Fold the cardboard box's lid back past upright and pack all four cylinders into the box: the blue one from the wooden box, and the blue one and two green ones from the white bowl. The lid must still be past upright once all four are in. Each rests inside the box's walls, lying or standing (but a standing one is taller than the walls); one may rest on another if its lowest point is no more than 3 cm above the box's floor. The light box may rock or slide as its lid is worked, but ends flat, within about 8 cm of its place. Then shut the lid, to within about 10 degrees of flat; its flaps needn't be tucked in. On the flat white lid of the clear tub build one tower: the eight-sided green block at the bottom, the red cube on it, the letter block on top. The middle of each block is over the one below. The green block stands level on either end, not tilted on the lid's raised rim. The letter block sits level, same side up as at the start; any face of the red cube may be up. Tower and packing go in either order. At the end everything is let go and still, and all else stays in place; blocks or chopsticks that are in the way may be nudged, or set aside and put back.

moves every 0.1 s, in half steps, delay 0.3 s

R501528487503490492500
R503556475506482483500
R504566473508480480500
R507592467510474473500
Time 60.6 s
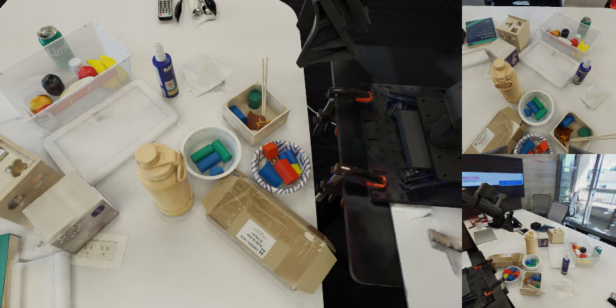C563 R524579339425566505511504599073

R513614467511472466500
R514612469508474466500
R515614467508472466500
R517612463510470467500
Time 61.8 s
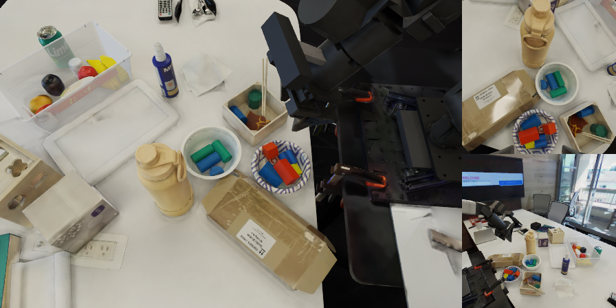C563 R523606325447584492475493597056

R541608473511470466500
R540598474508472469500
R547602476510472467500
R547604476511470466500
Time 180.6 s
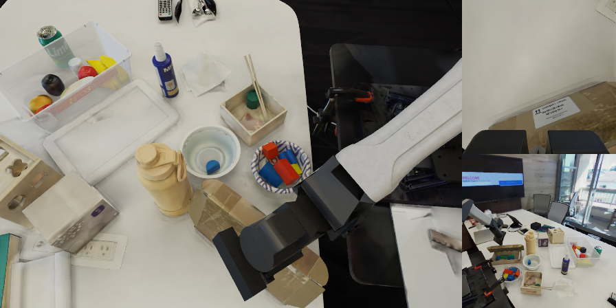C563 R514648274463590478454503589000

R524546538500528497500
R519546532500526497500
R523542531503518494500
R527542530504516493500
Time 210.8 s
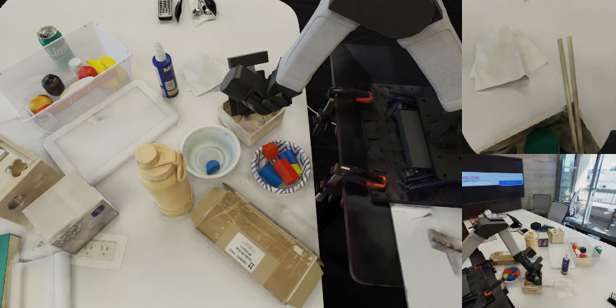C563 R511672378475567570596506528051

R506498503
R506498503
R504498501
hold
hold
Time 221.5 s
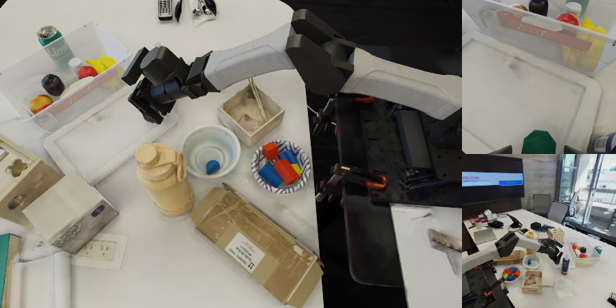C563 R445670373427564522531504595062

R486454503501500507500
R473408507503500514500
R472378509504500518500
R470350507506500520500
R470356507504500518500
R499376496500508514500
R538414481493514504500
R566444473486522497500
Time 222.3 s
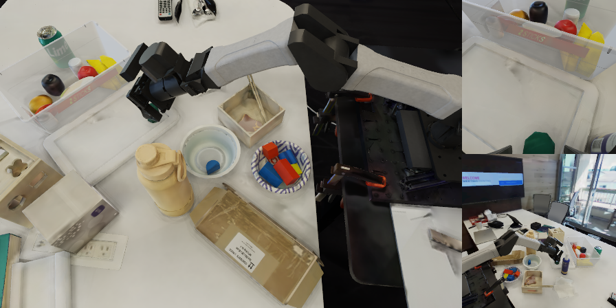C563 R444665374425563522531504595062

R548452480489520500500
R544448476487522501500
R548440472487524501500
R556434469487526501500
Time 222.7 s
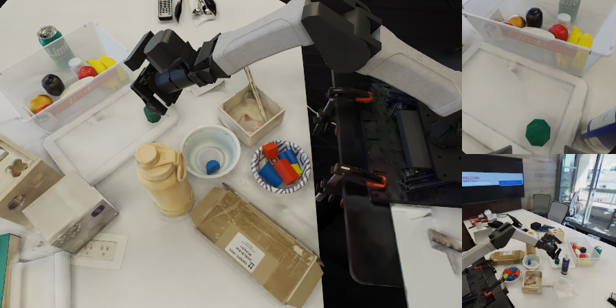C563 R452659372428566523536507593062

R534428477490522507500
R537432477490524507488
R548442474489526503488
R561448470486528500500
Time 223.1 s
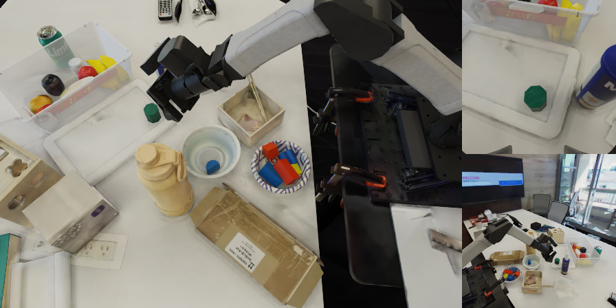C563 R463661367435572524544510589062

R542448477490522501500
R544450476490522501500
R554450474487524501500
R568454469486528497500
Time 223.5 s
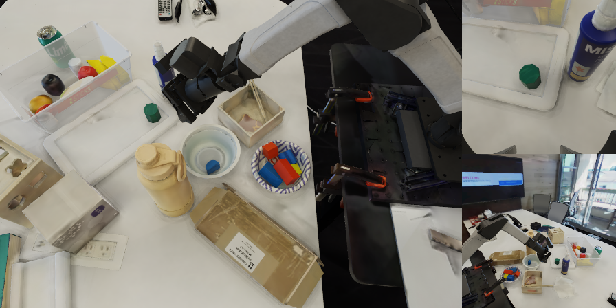C563 R473659363441576526553514583052

R545454474490524501500
R542454474490524504500
R552456473487524501500
R568460469486528497500
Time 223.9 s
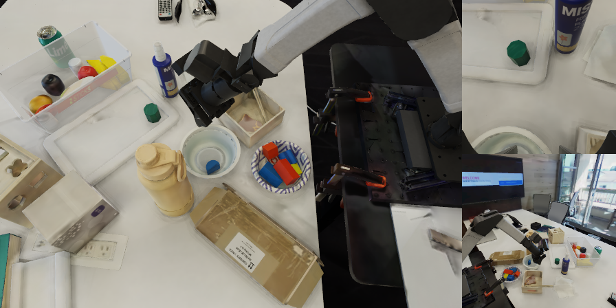C563 R486659358449582526563516576050

R544460476490522501500
R542462474490522501500
R552464470489524500500
R569466467487528499500
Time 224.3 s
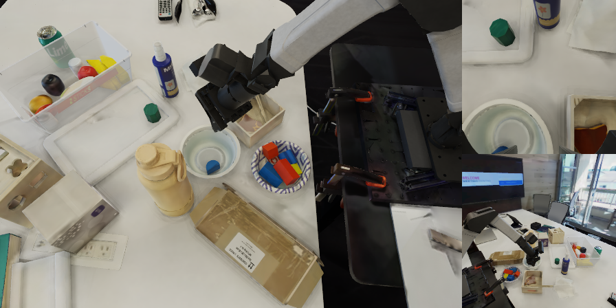C563 R497658353456587524572517568050

R547466476490522501500
R545466474490522501500
R551468472489524500500
R565470466486526497500
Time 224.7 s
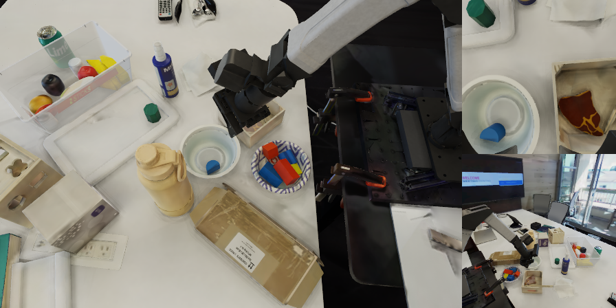C563 R508658348464590523579517559050

R545472472489522500500
R537472474489520503500
R531472474490516504500
R531474474490516504500
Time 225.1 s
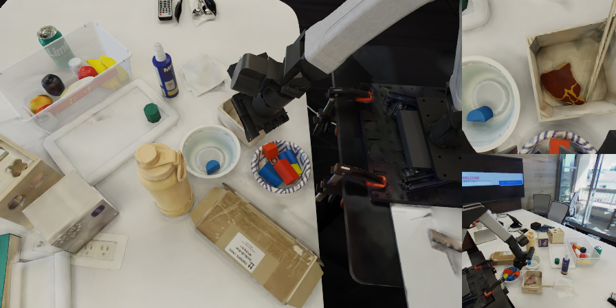C563 R519657344472594521586515549050

R525476477492512503500
R520476480492512503500
R514476483493510504500
R510476484494508506500
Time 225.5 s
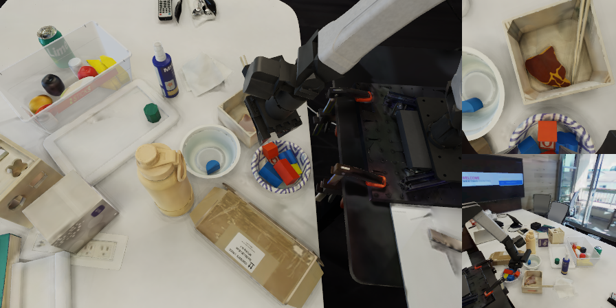C563 R526657341476595519590514542050

R511476486496508504500
R513478484496506504500
R511478486496506504500
R507478487497506506500
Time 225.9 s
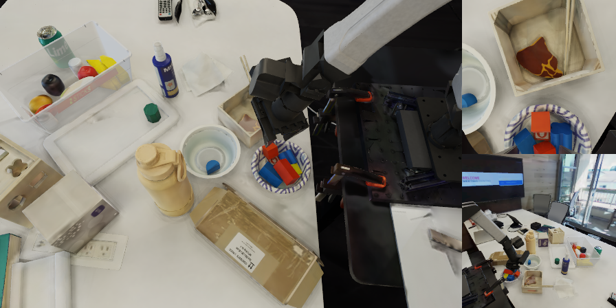C563 R529657339478596518591514538050

R501476490497504506500
R499476493499504507500
R496476493499502507500
R497478494499502507500
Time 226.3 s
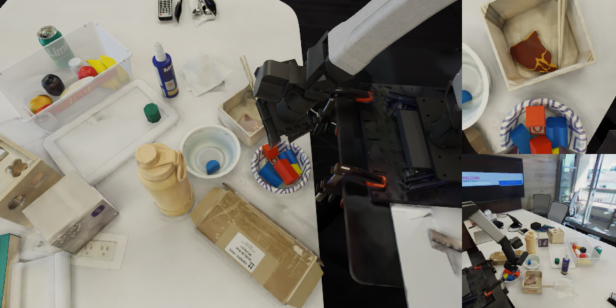C563 R532657338479596517592514536050

R494478494499502507500
R496482496
R499490496
R503498497
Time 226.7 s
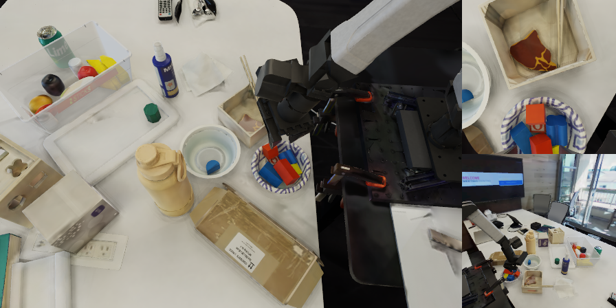C563 R532656338478596516593515535050

hold
hold
hold
hold
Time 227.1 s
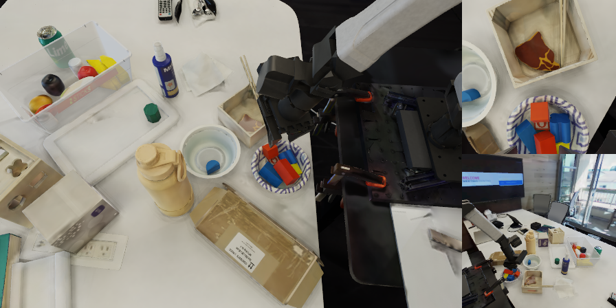C563 R532654337476596516592517534050

R494528506507494496500
R489554511513490490500
R489562514514490489500
R485564521516488490500
R469548526517488497500
R465542524516488499500
R476538518514492497500
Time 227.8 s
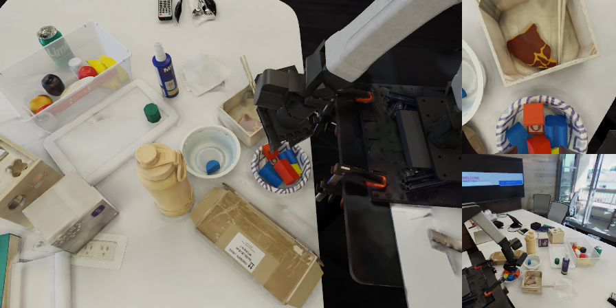C563 R533661337481597517592511537050

R485534516510494496500
R486530514508494497500
R484528513507496499500
R482522513506496500500
